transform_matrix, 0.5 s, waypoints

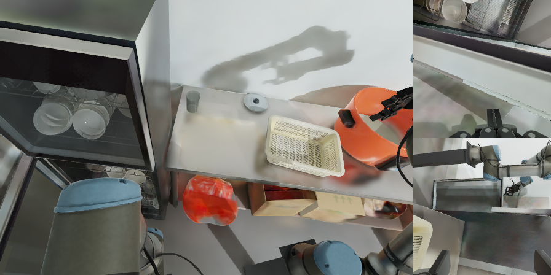R 401 -567 425, -9 94 -33, -3 33 94, 88. L 295 762 188, 50 6 -86, -86 -10 -50, 1. Camera 46 195 939, 53 -20 -82, -21 -97 10
right matrix: -0.995 -0.029 -0.095 0.401 -0.099 0.327 0.940 -0.567 0.003 0.945 -0.328 0.425; gripper: 0.088
left matrix: 0.118 -0.858 0.500 0.295 -0.993 -0.102 0.059 0.762 0.000 -0.504 -0.864 0.188; gripper: 0.001

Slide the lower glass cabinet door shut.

right matrix: -0.995 -0.029 -0.095 0.401 -0.100 0.327 0.940 -0.567 0.004 0.945 -0.328 0.425
left matrix: 0.066 -0.839 0.541 0.297 -0.998 -0.054 0.039 0.687 -0.003 -0.542 -0.840 0.177; gripper: 0.000
